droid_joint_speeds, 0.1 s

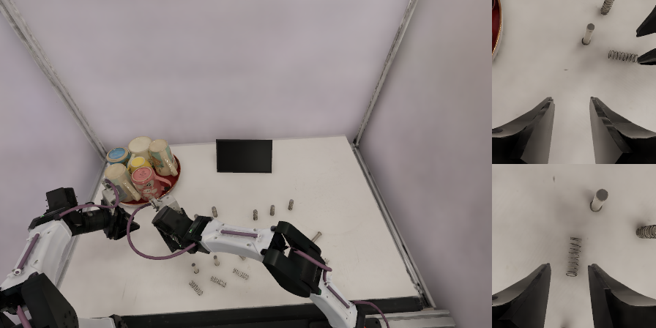R joints 63 126 100 -21 16 19, 288 179 77, 54 46 -70, 62 -79 -4, 39. L joints 22 81 58 -40 54 55, 315 306 143, 51 -67 -54, -77 -63 6, 36. Camera -105 -46 859, 66 -1 -75, -5 -100 -3

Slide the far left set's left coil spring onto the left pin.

[0.04, 0.11, 0.09, -0.06, 0.10, 0.08, 0.56, 0.02, 0.00, 0.02, -0.05, 0.01, 0.07, 0.58]
